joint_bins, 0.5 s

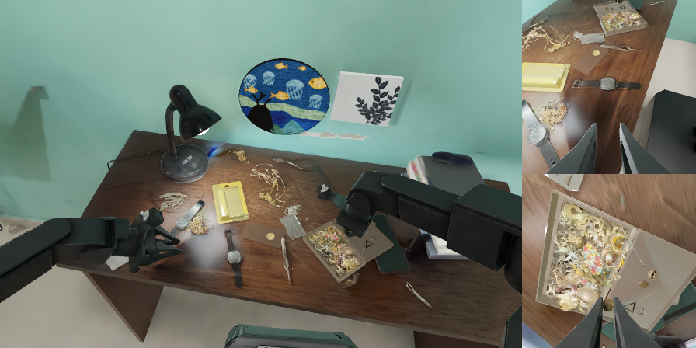R joints -74 31 102 -70 -76 15 65, 506 -184 67, 1 0 -100, 85 -52 1, 11. L joints 38 -61 -59 93 52 -39 -15, 394 217 127, 29 -76 -58, -94 -35 -1, 21. Camera 35 25 811, 65 2 -76, 7 -100 3

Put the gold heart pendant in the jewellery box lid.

134 127 128 160 127 143 118 15 128 128 128 128 128 128 128 57
